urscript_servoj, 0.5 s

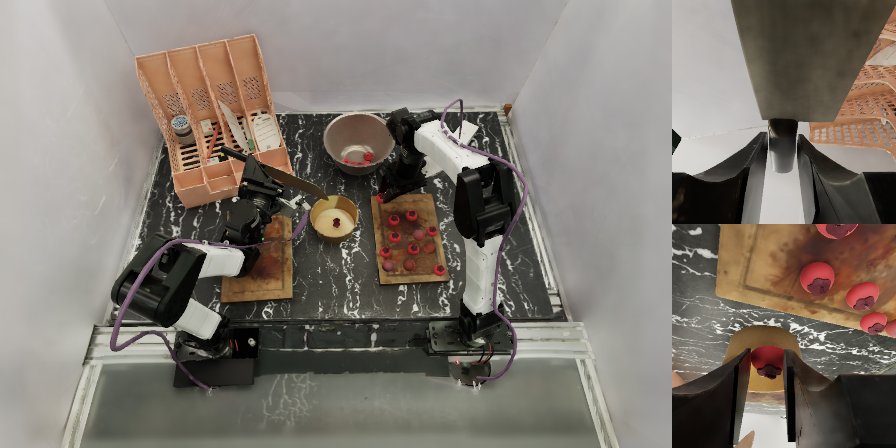R joints 20 119 101 -72 -5 89, 360 -130 100, -3 7 -100, -94 -33 1, 26. L joints -26 85 21 66 -17 109, 380 208 224, 99 -16 4, 9 30 -95, 22. Camera -203 23 971, 48 -1 -88, -4 -100 -1
servoj([0.3419, 2.0779, 1.7578, -1.2547, -0.0863, 1.5618]) # right
rq_move(182) # right
servoj([-0.4560, 1.4851, 0.3686, 1.1582, -0.2919, 1.8995]) # left
rq_move(195) # left

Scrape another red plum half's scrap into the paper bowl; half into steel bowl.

servoj([0.5050, 2.1562, 1.8913, -1.2738, -0.1908, 1.8138]) # right
rq_move(187) # right
rq_move(255) # left
